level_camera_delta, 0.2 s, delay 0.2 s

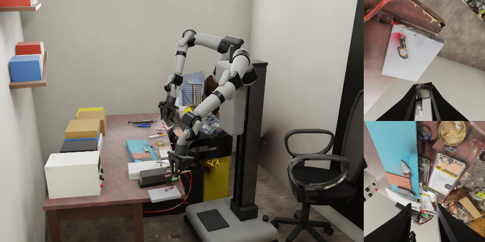R -99 658 1832, -30 81 -49, 82 49 30, 29. L -27 722 1306, -24 94 -24, 69 -1 -72, 16. Camera 822, 0 34 94, 100 0 0

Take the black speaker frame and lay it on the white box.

R498503500498507498501 L498509500501500501484
